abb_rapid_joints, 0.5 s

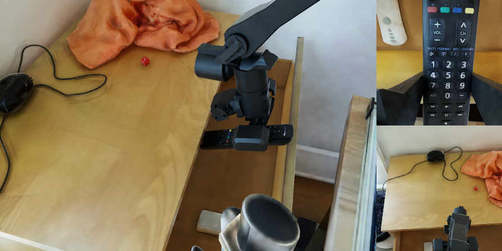R joints -8 119 69 -54 4 -16, 290 -54 -22, -24 -4 -97, 16 -99 0, 45. Camera 236 430 503, 29 -62 -73, -91 -42 0
MoveAbsJ [-8.0,119.1,69.1,-53.7,4.1,-16.5], vmax, fine, tool0;
g_MoveTo 45.4;

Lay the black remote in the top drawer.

MoveAbsJ [-8.2,119.5,66.2,-43.0,1.8,-17.0], vmax, fine, tool0;
g_MoveTo 32.6;
